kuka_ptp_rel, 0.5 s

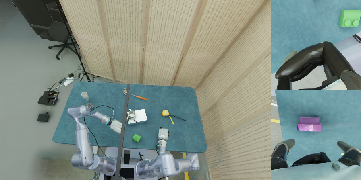R joints 9 -97 9 -119 -55 92 -92, 285 -283 77, 6 -20 -98, 98 19 2, 90, tips -9 77 129, -26 156 135, -26 76 91, -40 74 78, -56 68 70. L joints -89 -65 33 -81 130 79 -4, 261 94 187, 0 0 -100, -47 -88 0, 81, tips -1 77 130, 13 152 141, 25 76 98, 36 77 77, 51 74 68. Camera -89 -42 1340, 55 2 -84, 7 -100 2

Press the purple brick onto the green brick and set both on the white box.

R: PTP_REL {A1 -1.96, A2 1.89, A3 -0.77, A4 0.04, A5 -0.34, A6 -3.64, A7 6.38}
R: GRIP(86.0)
L: GRIP(87.1)
